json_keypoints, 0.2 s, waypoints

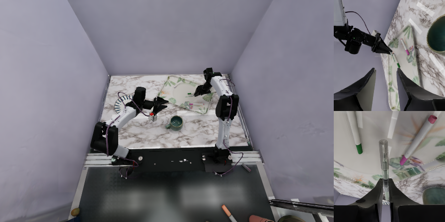R 472 -210 92, 15 15 -98, -96 -23 -18, 9. L 299 36 225, -11 -98 -18, -36 21 -91, 37. Camera -160 42 959, 49 -1 -87, -2 -100 0
{"right": {"points": [454.6, -228.3, 209.7, 486.0, -206.7, 95.0, 458.7, -213.2, 89.9]}, "left": {"points": [311.2, 153.6, 246.4, 288.2, 42.3, 198.5, 308.9, 30.3, 250.6]}}

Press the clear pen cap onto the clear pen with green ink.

{"right": {"points": [472.3, -234.7, 194.8, 493.2, -227.0, 76.5, 473.4, -228.9, 74.5]}, "left": {"points": [310.5, 152.7, 247.4, 286.3, 41.4, 199.6, 307.4, 29.3, 252.8]}}
